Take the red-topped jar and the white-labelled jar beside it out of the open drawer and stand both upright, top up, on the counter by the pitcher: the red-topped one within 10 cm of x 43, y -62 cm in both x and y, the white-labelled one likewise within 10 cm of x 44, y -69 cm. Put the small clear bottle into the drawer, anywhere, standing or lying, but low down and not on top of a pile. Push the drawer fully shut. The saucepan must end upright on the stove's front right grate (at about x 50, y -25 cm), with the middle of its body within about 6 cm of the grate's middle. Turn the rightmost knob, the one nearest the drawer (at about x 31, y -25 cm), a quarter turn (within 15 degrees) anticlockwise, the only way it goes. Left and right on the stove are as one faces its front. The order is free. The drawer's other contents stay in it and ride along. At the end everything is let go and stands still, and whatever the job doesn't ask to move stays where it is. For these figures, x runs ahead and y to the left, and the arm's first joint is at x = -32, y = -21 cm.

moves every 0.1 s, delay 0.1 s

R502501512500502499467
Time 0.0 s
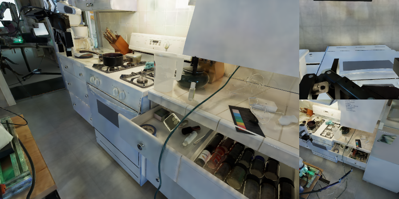C529 R402541427494600500427495568088e324455341

R503503523501503498467
R507505547502506495471
R509507568503509494482
R511508588503512493491
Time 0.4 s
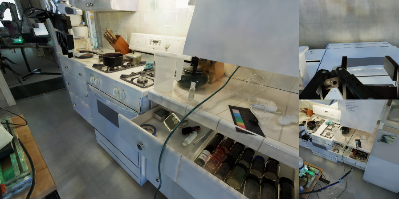C529 R403542433497600502429497570059e326454344

R513510600504514493500
R515511606504514493500
R518512607504515492500
R521513607503515492500
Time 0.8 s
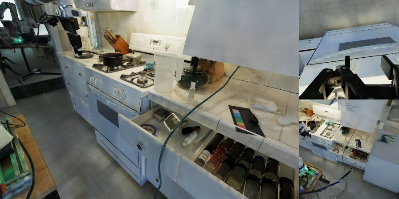C529 R405545459507600506438499578055e335452357

R522512607503515491500
R523512608504515492500
R522512609504515492500
R522512610505515492500
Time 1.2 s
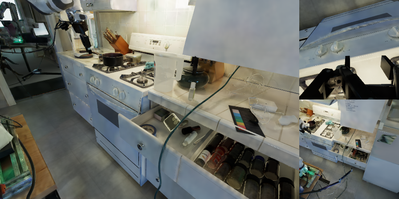C529 R409548487518598508449502586055e350454376

R521512612505515491500
R521513611505515491500
R521513609504516492500
R521512600502516492500
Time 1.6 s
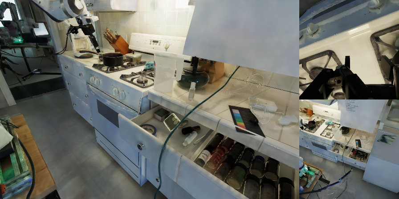C529 R413552518528595511461501592055e363464396

R522511594502515492500
R521509581502513493500
R519507571502512493500
R518503555501510494500
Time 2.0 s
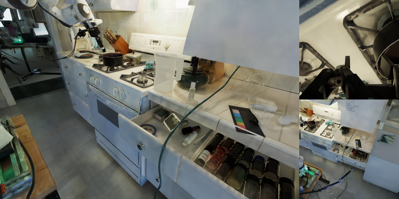C529 R417556542536593510471500596055e367482417

R515500544501509495500
R512496529501507496500
R510494518501505497500
R509494509501503497500
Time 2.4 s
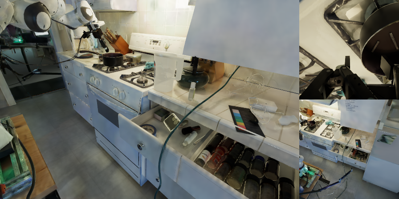C529 R419558554539592509478500598055e366500430

R507494503
R506495499
R504495498
R503496498
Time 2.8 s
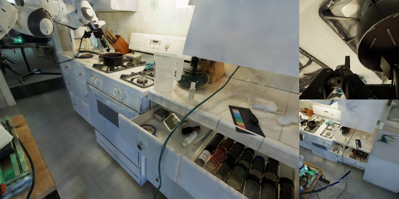C529 R420557556540591509480499598055e366505432

R501497499
hold
Re500504501
Re500503501
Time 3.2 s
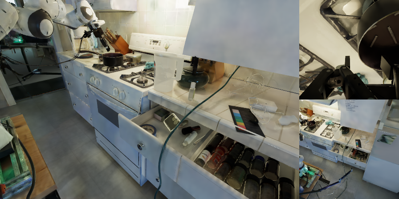C529 R421557556541591508480500598055e365506433

Re500503501
Re500503501
Re500503501
Re501503501
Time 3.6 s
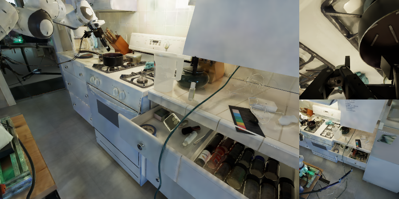C529 R421556556543590508480501598055e365506433

Re501503501
Re500503501
Re500503501
Re499503502
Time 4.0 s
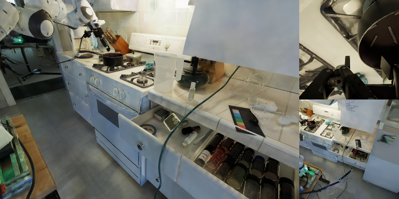C529 R421556556542591508480500598055e366506433

Re498503502
Re498503502
Re498503502
R504509501500499500500e502502500
R509518501500499499500e504501499
R515529502500498498500
R521537504501497496500
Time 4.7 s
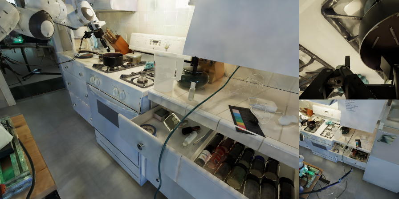C529 R421559555541591507480501598055e366506433

R523536505502496496500
R522533505502497496500
R519526505502498496500
R516520505502498497500
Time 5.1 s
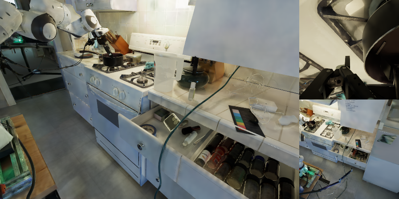C529 R426570555542590508478502597055e369509433

R514517506502498497500
R513515507502499498500
R511509507502499498500
R510504508503499498500
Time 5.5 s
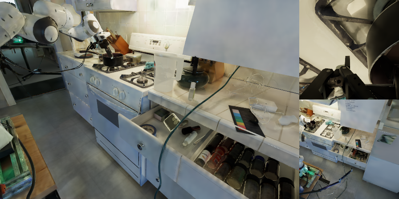C529 R429576555543590507478503597055e370512433

R508499508503498497460
R507496508503498497460
R507496507503499497460
R506497506502499498460
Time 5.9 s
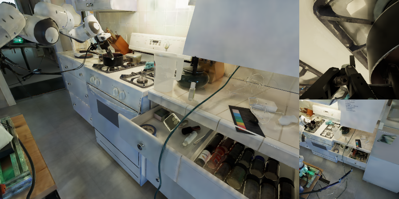C529 R430577556543590508477502597035e370513433

R505498505502499498470
R503498504501499499480
R502499502500499499490
R502501499499500499493
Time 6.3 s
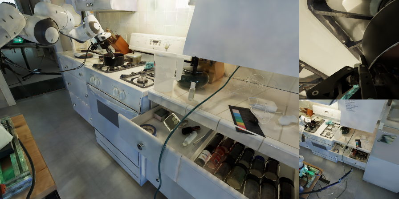C529 R431576557544589511476499597007e370513433

R501502498499500499493
R501502498499500500493
R501503498
R501503498
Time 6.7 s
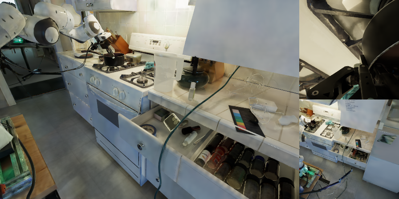C529 R431576558545589511476500597007e370513433

R500503498
R500503498
R500493498501500502493
R500483498503500503493
R500473498505500505493
R499463499507500507493
R498465498506500507493
R494470499506499506494
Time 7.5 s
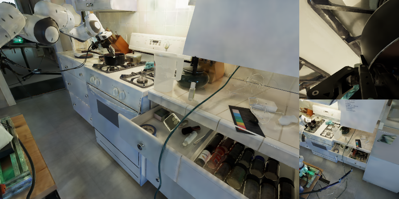C529 R433574557543589513477498597006e371512433

R490475500505499505494
R487477502505499505494
R485476504505499504494
R486475505506499504494
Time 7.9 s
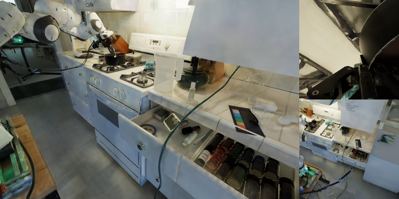C529 R434573556542590513477497597006e372510432

R488476503505499504494
R491481500503500503494
R494489497
R496498497
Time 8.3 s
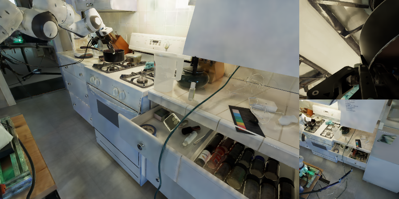C529 R432566558539590518476491597006e372506430

R497506497
R499508499
R501506501
R503502502
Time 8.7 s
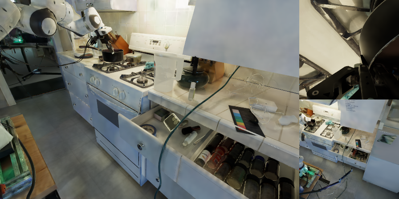C529 R430567557538591517476492597006e372504429

R503499503
R503498503
R503499503
R502499503
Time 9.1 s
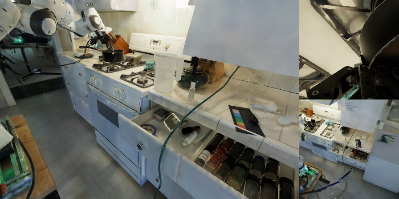C529 R431567557538591517477492597006e372504429

R502499503
R502499503
R502499502
R502501502
R501502502
R501502501
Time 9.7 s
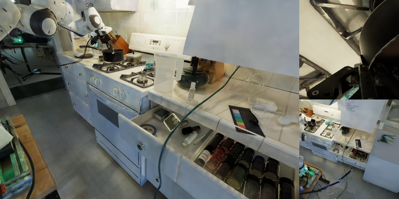C529 R431566557538591517477491597006e373504429

hold
hold
hold
hold
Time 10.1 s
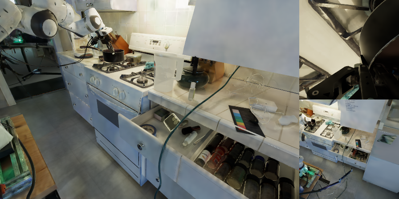C529 R431567557538591517477491597006e373505430

hold
hold
R501500498
R500500498
hold
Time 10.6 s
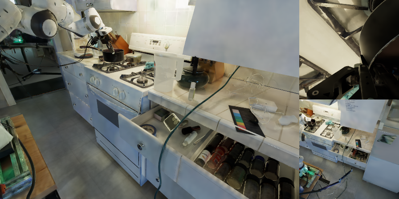C529 R431567558539590518477491597006e372505430

hold
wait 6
R508499490
R517499481
R532499464
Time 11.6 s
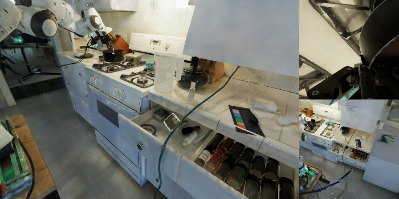C529 R432567557539591517477492597006e373504429

R544498449
R552496436
R553496428
R548497424
